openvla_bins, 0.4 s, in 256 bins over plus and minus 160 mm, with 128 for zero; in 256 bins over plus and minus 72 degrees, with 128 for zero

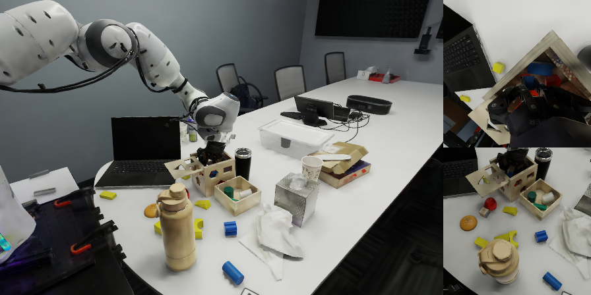R -61 101 1066, -28 84 46, 93 36 -9, 29. Camera 630, -1 -90 -44

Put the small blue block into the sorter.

127 128 128 128 128 128 127
